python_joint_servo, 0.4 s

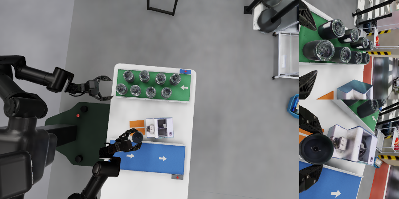R joints -44 -14 59 -101 -83 47 -64, 488 105 130, 64 29 -72, 41 -91 0, 69. L joints 65 29 32 -148 53 25 24, 298 393 143, 80 17 -57, 21 -98 0, 94. Camera 542 259 1283, -2 8 -100, 99 11 -1
right.servo_j([-0.768, -0.248, 1.031, -1.761, -1.455, 0.814, -1.112])
right.gripper.move(0.069)
left.servo_j([1.134, 0.509, 0.565, -2.581, 0.930, 0.428, 0.427])
left.gripper.move(0.094)

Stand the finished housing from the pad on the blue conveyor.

right.servo_j([-0.778, -0.379, 0.990, -1.818, -1.503, 0.800, -1.085])
right.gripper.move(0.028)
left.servo_j([1.012, 0.565, 0.499, -2.490, 0.942, 0.454, 0.460])
